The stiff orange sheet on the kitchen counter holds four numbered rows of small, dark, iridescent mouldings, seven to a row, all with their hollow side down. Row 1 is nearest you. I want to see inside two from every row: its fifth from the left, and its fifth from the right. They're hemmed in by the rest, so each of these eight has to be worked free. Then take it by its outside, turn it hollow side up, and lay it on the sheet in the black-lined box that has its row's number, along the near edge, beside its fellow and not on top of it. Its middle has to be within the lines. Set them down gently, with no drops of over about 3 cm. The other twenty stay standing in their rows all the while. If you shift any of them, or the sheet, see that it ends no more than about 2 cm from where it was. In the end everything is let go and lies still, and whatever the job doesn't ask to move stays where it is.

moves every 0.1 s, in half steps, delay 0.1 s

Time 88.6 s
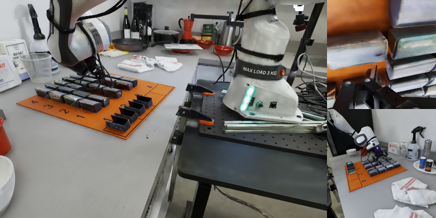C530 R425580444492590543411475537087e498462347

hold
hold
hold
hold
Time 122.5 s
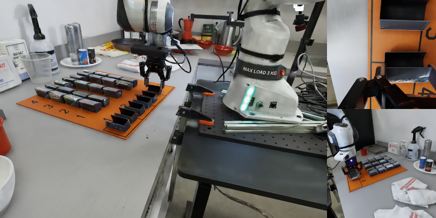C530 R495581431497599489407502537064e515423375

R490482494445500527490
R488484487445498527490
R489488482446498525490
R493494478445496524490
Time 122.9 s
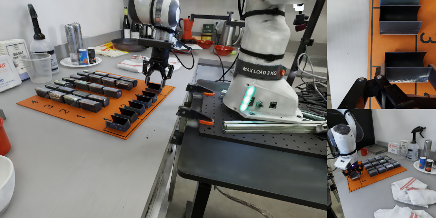C530 R494579431484592463408500539064e515423388

R498502477448496521490
R501512477446494519490
R503516479447494518490
R503518484461494511490
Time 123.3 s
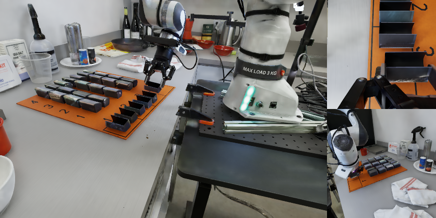C530 R493578428473576441408498540064e513427400

R503520487465494510490
R502518483468492509490
R500512484473492506490
R503510487480492504490
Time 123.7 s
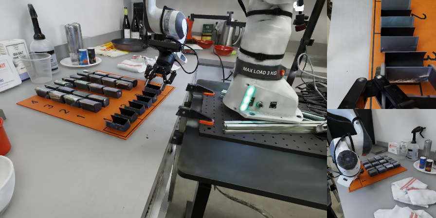C530 R493580426468564430409499541064e510435409

R505506491487494502490
R504502490492494501490
R502504491494494500490
R502504491494494500490
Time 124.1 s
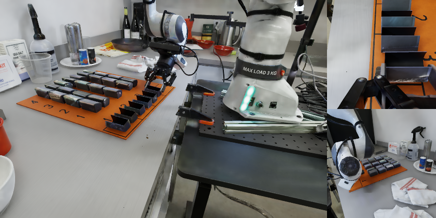C530 R493581426468561428409499540064e509439411

R502506491494494500490
R505506491494494500524
R505508491494494500524
R505508491494494500523
R505506494494494500515
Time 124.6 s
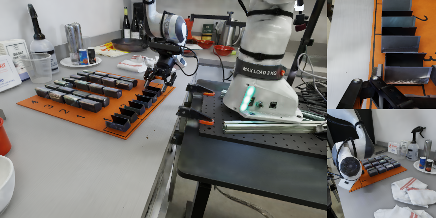C530 R493582426468561427408499540077e508439412

R504502495494496500506
R503498497494496500500
R503496497
R503496497
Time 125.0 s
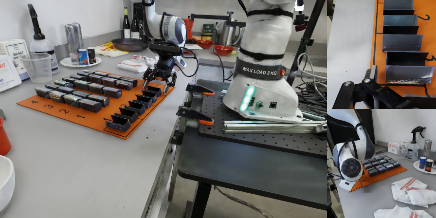C530 R494583425469560426408500539088e508440412

hold
hold
hold
hold
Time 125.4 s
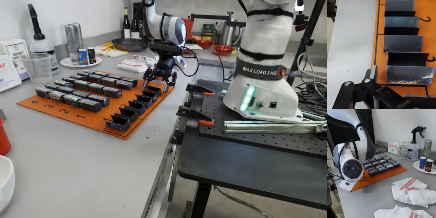C530 R494582425469559425407500538088e508440413

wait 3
R500480500510500495500
R500460500519500493500
R500430503532500488500
R498404499541502483500
R481404494545504481500
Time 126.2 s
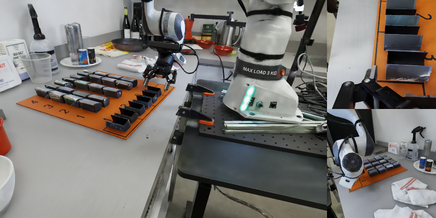C530 R494580427474566429406500535088e510435408

R467414490547506483500
R444442491542508486500
R433464498537508487500
R430482508532508488500
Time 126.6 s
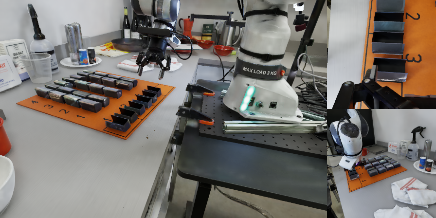C530 R487569429480582446406500535088e519421394

R427494516532506488500
R422498525530506487500
R416500530533506486500
R435502526526506488500
